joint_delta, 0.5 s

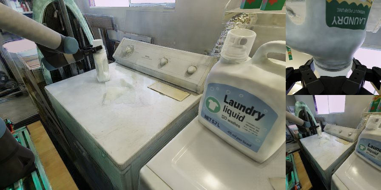R joints -155 -78 113 -47 -232 -10, 573 248 197, 96 -23 16, 24 97 -5, 70. Camera 153 -600 421, 56 63 -54, 73 -68 -4

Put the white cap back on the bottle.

R499499502499500500515
